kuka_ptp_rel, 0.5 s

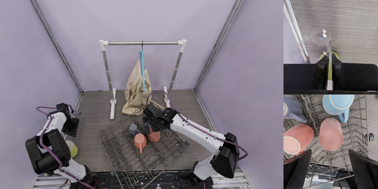R joints 46 88 79 -60 16 28, 245 -91 170, 44 6 -90, 27 -96 7, 88. L joints 25 94 67 -53 -1 27, 262 452 87, 16 10 -98, 0 -100 -10, 7. Camera -90 10 851, 68 -3 -73, -4 -100 0

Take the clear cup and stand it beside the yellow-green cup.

R: PTP_REL {A1 -1.54, A2 1.08, A3 -9.67, A4 11.81, A5 -0.80, A6 -1.83}
R: GRIP(89.0)
L: PTP_REL {A1 -0.61, A2 0.96, A3 -1.07, A4 1.69, A5 -1.12, A6 -0.49}
L: GRIP(0.0)
